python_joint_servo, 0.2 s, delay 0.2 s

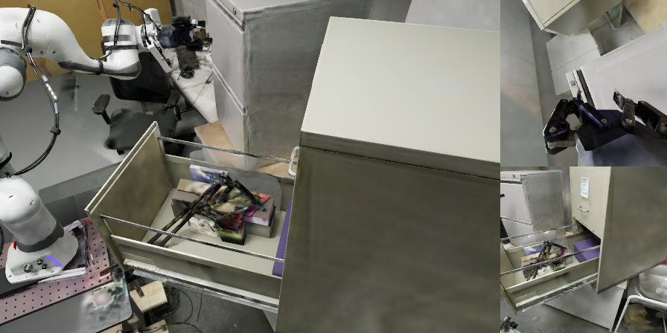R joints 28 7 7 -106 -109 109 56, 692 215 586, 86 -49 12, 33 35 -87, 78. Camera 391 -798 1022, 28 64 -71, 91 -41 -1
arm.servo_j([0.492, 0.126, 0.114, -1.853, -1.896, 1.911, 0.976])
arm.gripper.move(0.078)

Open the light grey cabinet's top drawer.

arm.servo_j([0.494, 0.039, 0.102, -1.923, -2.113, 1.905, 0.722])
arm.gripper.move(0.088)
